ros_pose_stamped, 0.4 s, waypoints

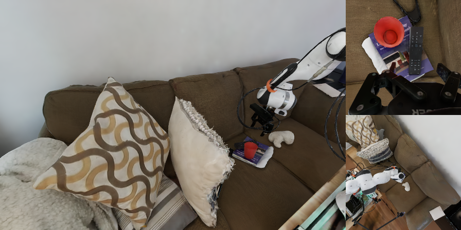R 538 -241 152, 5 19 -98, 97 -23 0, 88. Camera 77 708 884, 68 -45 -58, -53 -85 4
pose: {position: {x: 0.5379, y: -0.2412, z: 0.1516}, orientation: {x: -0.780, y: -0.618, z: -0.078, w: 0.061}}
gripper: {position: 0.0884}

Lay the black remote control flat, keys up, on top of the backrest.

pose: {position: {x: 0.5548, y: -0.2361, z: 0.1435}, orientation: {x: -0.775, y: -0.623, z: -0.084, w: 0.066}}
gripper: {position: 0.0886}
